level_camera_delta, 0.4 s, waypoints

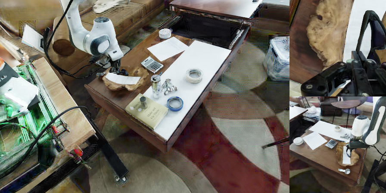R -247 633 698, -5 100 5, 22 -4 97, 5. Camera 746, -9 79 61, 99 12 0

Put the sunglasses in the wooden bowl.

R504542496501504498496
